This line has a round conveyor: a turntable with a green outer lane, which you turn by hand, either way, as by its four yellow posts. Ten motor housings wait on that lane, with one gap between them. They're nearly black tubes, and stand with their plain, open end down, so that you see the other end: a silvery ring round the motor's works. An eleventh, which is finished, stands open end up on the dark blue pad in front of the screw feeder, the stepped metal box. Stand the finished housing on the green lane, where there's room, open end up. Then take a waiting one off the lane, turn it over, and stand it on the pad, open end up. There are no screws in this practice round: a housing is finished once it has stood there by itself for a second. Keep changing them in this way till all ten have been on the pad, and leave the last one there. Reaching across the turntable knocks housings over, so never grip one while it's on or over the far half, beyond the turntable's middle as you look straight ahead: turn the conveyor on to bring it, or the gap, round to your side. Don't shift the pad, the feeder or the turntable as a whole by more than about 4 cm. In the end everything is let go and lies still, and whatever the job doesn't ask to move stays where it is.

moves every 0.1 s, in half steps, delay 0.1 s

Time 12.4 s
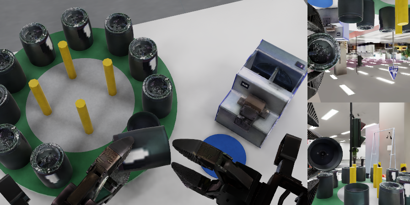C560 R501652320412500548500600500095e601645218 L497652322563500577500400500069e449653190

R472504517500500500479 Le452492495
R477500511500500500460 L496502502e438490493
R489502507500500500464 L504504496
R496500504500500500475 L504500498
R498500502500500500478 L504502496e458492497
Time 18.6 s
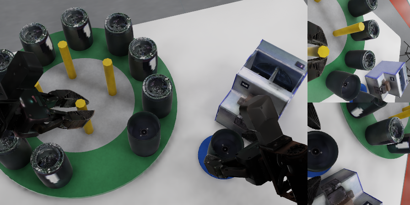C560 R538692339465577554585500553087e620630252 L470677352565564541554500416022e405625245

L506500505500490500490
L509502507500484500489
L513502512500476500490
L517500514500472500490
L518500518500466500490
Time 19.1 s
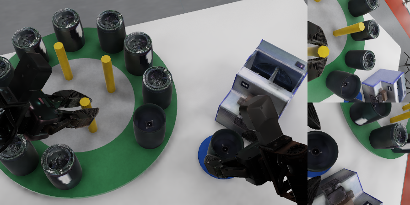C560 R538692339465577554585500553087e620630252 L472677354557565551567500425021e408629244

L518500522500460500490
L517500524502458500490
L513500524502460500490
L511500525500460498490
L509500527500458498490
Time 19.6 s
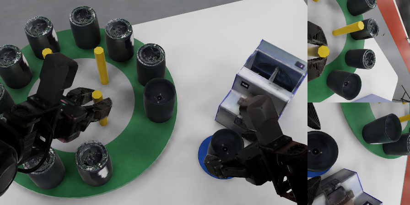C560 R538692339465577554585500553087e620630252 L476677360536564568588500453021e422639244

R500500500500500500477 L505500527500458500490
R500500500500500500477 L503500527500458500490
R500500500500500500463 L501502524498464500490
R500500500500500500473 L499502522498468498490
R502496500500502498478 L496502514500478498504
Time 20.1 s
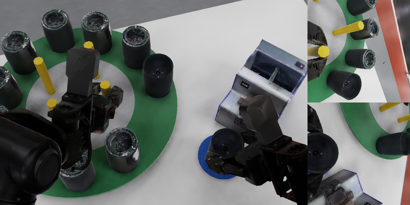C560 R538692338465577554584501554069e621630252 L478677367512565575599500485021e441647246

R502490500500502498478 L497500508500488500500e499496506
R498472502500496500478 L496500502500494500521e475492507
R494454503502490502490 L494498501500498502521
R489442509504476502490 L495472489500500502518
R485444508502466500490 L496448479500500500508
